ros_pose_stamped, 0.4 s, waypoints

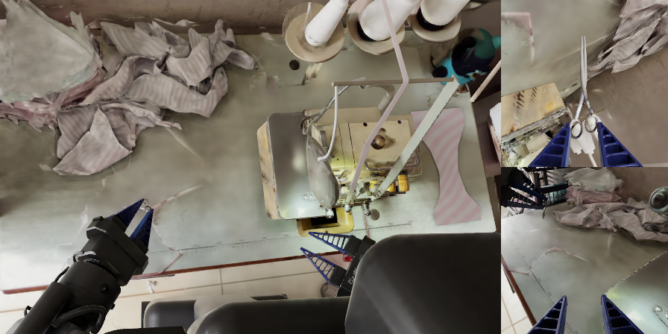R 156 -91 154, 51 82 -25, 85 -52 0, 32. L 227 211 130, 74 -42 -52, 66 62 43, 25. Camera 142 196 1012, 18 -20 -96, -3 -98 20
right_pose: {position: {x: 0.1559, y: -0.0907, z: 0.1543}, orientation: {x: -0.691, y: -0.386, z: -0.533, w: 0.299}}
right_gripper: {position: 0.0316}
left_pose: {position: {x: 0.2265, y: 0.2114, z: 0.1305}, orientation: {x: 0.436, y: 0.756, z: 0.003, w: 0.488}}
left_gripper: {position: 0.0253}

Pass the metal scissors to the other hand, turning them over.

right_pose: {position: {x: 0.1574, y: -0.0640, z: 0.1515}, orientation: {x: -0.685, y: -0.389, z: -0.534, w: 0.306}}
right_gripper: {position: 0.0307}
left_pose: {position: {x: 0.2243, y: 0.1998, z: 0.1345}, orientation: {x: 0.403, y: 0.760, z: -0.018, w: 0.510}}
left_gripper: {position: 0.0190}
